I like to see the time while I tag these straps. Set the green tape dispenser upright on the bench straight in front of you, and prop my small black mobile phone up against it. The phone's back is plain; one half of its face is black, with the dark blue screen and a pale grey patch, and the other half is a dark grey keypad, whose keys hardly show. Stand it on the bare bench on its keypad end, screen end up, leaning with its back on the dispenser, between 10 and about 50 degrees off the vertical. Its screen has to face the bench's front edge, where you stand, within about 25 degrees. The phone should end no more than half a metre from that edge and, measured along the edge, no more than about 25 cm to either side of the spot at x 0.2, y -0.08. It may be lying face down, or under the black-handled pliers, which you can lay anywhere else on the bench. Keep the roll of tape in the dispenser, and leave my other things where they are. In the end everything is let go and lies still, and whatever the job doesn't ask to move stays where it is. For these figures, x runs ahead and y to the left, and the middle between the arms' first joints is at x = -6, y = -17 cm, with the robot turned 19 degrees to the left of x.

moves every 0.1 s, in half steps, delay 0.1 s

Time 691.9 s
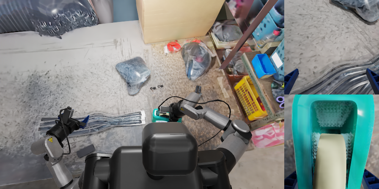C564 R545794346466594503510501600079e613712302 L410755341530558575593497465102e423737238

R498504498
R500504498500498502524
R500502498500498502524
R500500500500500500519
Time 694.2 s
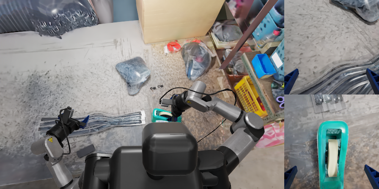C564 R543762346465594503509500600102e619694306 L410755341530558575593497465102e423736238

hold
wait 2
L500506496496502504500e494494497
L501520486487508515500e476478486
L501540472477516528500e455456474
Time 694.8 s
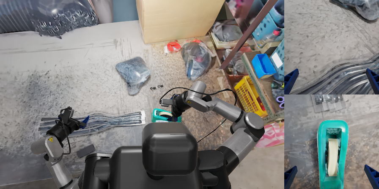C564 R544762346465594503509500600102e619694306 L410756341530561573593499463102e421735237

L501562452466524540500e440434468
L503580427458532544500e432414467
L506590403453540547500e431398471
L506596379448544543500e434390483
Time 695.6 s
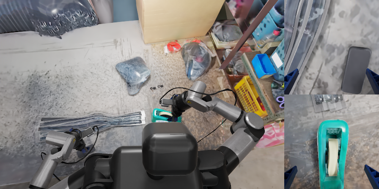C564 R544762346465594503509500600102e619694306 L411786302505599513557508418102e398700231

L500524426479518508500e487460511
L499508470492508503500e496484504
L501502492
hold
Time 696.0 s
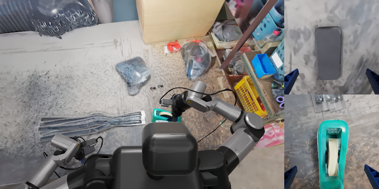C564 R544762346465594503509500600102e619694306 L411790290501600500548500412102e396692233

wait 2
L498512502e500512504
L499542508500506500500e505538510
L505564514500510500500e508558515
L511554513500508500500e508548515
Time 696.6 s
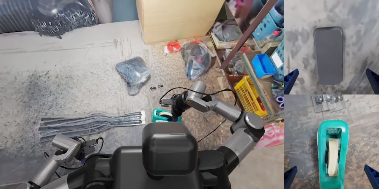C564 R544762346465594503509500600102e619694306 L410796290500600500545500411102e396696234

L511526509e505524508
L504506504
hold
hold
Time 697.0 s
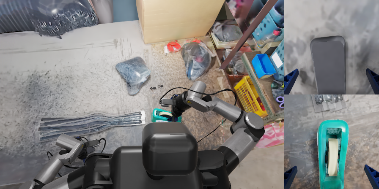C564 R544762346465594503509500600102e619694306 L412801291500600500543500410102e397701235

hold
L500504502500500498466
L502508502500500498466
L502506502502500500479
L502504502502500500495
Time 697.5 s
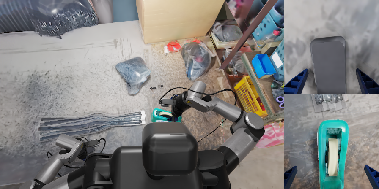C564 R544762346465594503509500600102e619694306 L411801292501600500543499410071e397702236

L502506498
L502508500
L502506500
L500506502e497496508
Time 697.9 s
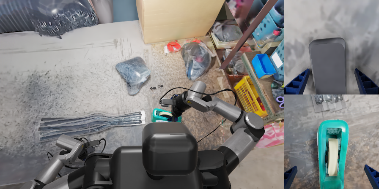C564 R544762346465594503509500600102e619694306 L412803291501600500543500410068e397702235

L500506502e497498508
L500500500
hold
L500498500
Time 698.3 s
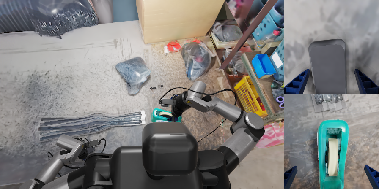C564 R544762346465594503509500600102e619694306 L412803292501600500543500410068e397702236

hold
L500498500500500500460
L500496500500500500460
L500496500500500500460
L500498500500500500460
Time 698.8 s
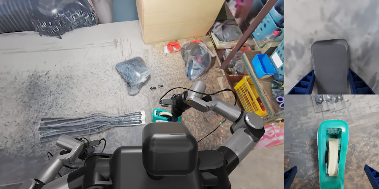C564 R544762346465594503509500600102e619694306 L412803292501600500543500410047e397701236

L500472500500500500460
L500444500500500500460
L496434500
L496434498
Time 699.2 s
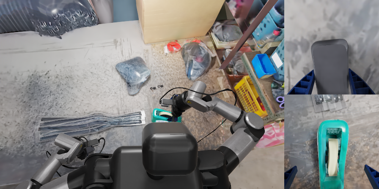C564 R544762346465594503509500600102e619694306 L412795292501600500543500410047e396697235

L498462498
L498490498e496484504
Le497490506
hold
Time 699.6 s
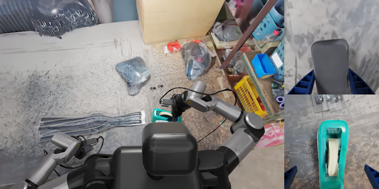C564 R544762346465594503509500600102e619694306 L412789292501600501543500410047e395691235

hold
L506500518506504499490e500504504
L521494572524512498490e501516508
L543478644548524495490e502534516
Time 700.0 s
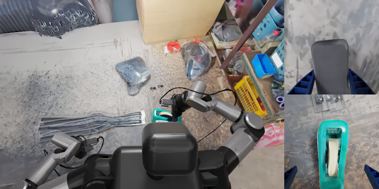C564 R544762346465594503509500600102e619694306 L413789295501600505541504409047e395692236

L571448700570534495490e502550524
L602408729584542493490e505560534
L632362734594548492490e507564548
L652318714598550494490e510562557
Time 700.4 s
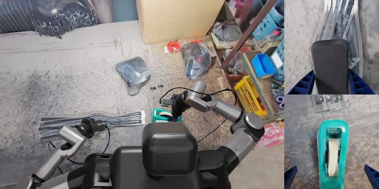C564 R544762346465594503509500600102e619694306 L429774337513584553518551416047e396701241

L666288668596550496490e512558563
L663278616592548497490e514550563
L645298566580542498490e516540557
L611342529560532498490e513528549
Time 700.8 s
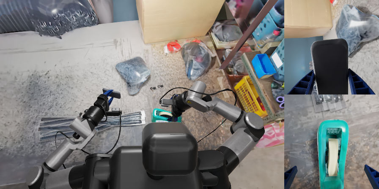C564 R544762346465594503509500600102e619694306 L462732369540533585497594465047e398712253

L569402509536520498490e509516531
L526460501514508501490e503506514
L506490499
L502496502
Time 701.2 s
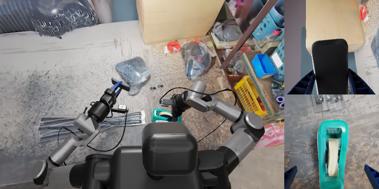C564 R544762346465594503509500600102e619694306 L474715371550514585494599487047e399715258

hold
hold
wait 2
R492498503498504504500e500504500
R472492505491512513500e492512505
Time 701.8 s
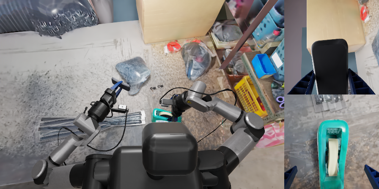C564 R544762346465594503509500600102e618694307 L474715371550514585494599487047e400715259

R445482512480524524500e479524512
R419470516467536533500e466536520
R400456522456542541500e454544523
R388438525447546548500e446548524
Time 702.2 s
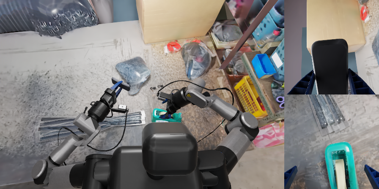C564 R530757347447585494527523594102e614699309 L474715371550514585494599487047e400716259

R382422530439548552500e442550520
R387408536431548557500e437550516
R398398543426544560500e433550513
R417398549423538558500e431546509
